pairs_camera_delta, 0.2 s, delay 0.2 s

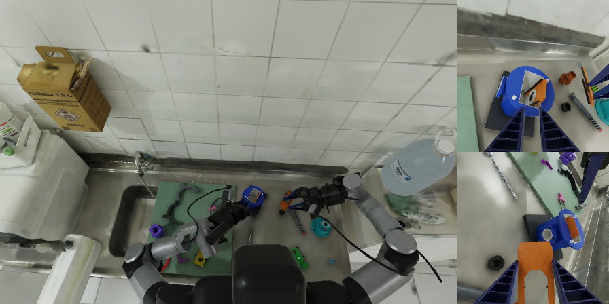R 258 228 1089, -85 34 41, -48 -83 -29, 43. L 77 212 1067, 56 -32 76, 82 8 -57, 20. Camera 1170, -1 -48 -88

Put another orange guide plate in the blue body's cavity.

R: position x=+0 y=+0 z=+0 rotation rx=+0.0 ry=+0.0 rz=-0.1 grip=-43 | L: position x=+25 y=+9 z=-7 rotation rx=-1.1 ry=+3.5 rz=-2.0 grip=+1
